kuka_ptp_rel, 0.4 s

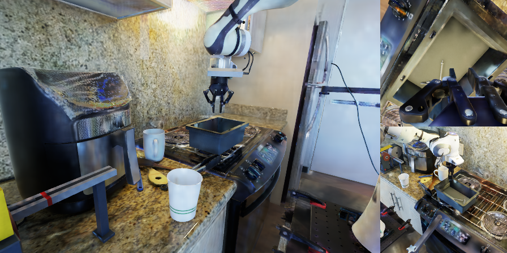R joints 14 15 -38 -111 10 123 29, 558 -222 184, 0 -1 -100, 85 53 0, 23. Camera 205 535 319, 53 -81 -25, -83 -55 3

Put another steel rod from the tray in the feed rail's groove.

PTP_REL {A1 -6.53, A2 4.87, A3 1.77, A4 6.61, A5 2.53, A6 -2.50, A7 -0.46}
